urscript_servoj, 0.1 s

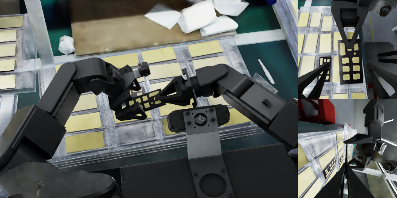R joints -39 24 49 -73 60 5 -58, 472 -8 122, -2 97 -25, -2 25 97, 4. L joints 48 -22 -48 69 54 -59 -59, 475 46 112, 0 -63 -77, -100 -1 1, 95. Camera -355 150 1170, 62 -10 -78, -16 -99 0
servoj([-0.6784, 0.4205, 0.8567, -1.2796, 1.0411, 0.0835, -1.0086]) # right
rq_move(244) # right
servoj([0.8433, -0.3855, -0.8363, 1.1989, 0.9368, -1.0325, -1.0296]) # left
rq_move(12) # left

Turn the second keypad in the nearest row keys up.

servoj([-0.6678, 0.4300, 0.8537, -1.2809, 1.0350, 0.0905, -1.0023]) # right
rq_move(255) # right
rq_move(11) # left
